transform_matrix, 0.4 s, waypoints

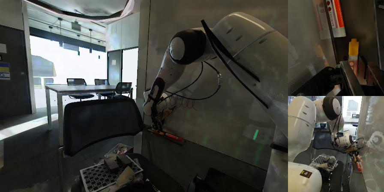R 584 -310 142, -8 -37 -93, 14 92 -38, 25. Camera 105 390 535, 68 -72 -16, -72 -69 6
matrix: -0.987 0.137 -0.079 0.584 0.157 0.916 -0.368 -0.310 0.022 -0.376 -0.926 0.142; gripper: 0.025

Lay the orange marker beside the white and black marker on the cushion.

matrix: -0.990 0.130 -0.056 0.589 0.141 0.917 -0.374 -0.314 0.002 -0.378 -0.926 0.131
